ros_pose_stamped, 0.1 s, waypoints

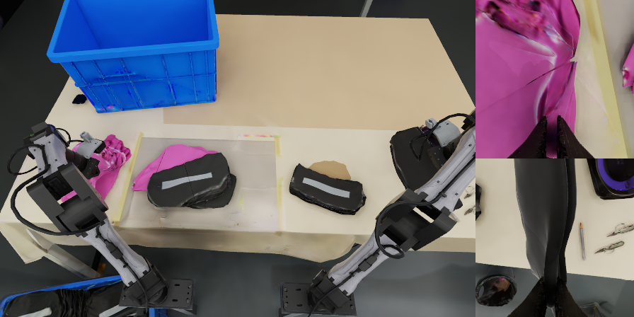R 315 -540 249, 20 -21 -96, 25 -93 25, 9. L 346 485 84, 22 -11 -97, -31 -95 4, 9. Camera -91 -5 914, 52 2 -85, 4 -100 0
right_pose: {position: {x: 0.3150, y: -0.5403, z: 0.2494}, orientation: {x: 0.980, y: 0.139, z: 0.087, w: 0.117}}
right_gripper: {position: 0.0088}
left_pose: {position: {x: 0.3459, y: 0.4852, z: 0.0842}, orientation: {x: 0.981, y: -0.152, z: 0.117, w: 0.039}}
left_gripper: {position: 0.0090}

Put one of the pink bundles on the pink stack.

right_pose: {position: {x: 0.3149, y: -0.5406, z: 0.2494}, orientation: {x: 0.979, y: 0.141, z: 0.089, w: 0.118}}
right_gripper: {position: 0.0000}
left_pose: {position: {x: 0.3492, y: 0.4701, z: 0.0403}, orientation: {x: 0.977, y: -0.161, z: 0.140, w: 0.025}}
left_gripper: {position: 0.0000}
